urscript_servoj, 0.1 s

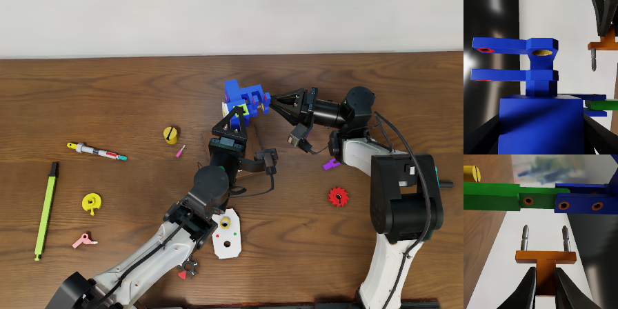R joints 2 125 69 59 -73 -87, 478 -71 199, 26 97 1, -1 -1 100, 15. L joints -40 84 42 42 -22 90, 389 20 290, 96 -29 1, 1 0 -100, 52. Camera 50 42 932, 38 -1 -93, -3 -100 0
servoj([0.0421, 2.1790, 1.2092, 1.0278, -1.2715, -1.5242]) # right
rq_move(212) # right
servoj([-0.6919, 1.4637, 0.7312, 0.7375, -0.3855, 1.5650]) # left
rq_move(107) # left

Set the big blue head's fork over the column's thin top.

rq_move(255) # right
servoj([-0.6907, 1.4808, 0.7139, 0.7689, -0.3871, 1.5648]) # left
rq_move(223) # left
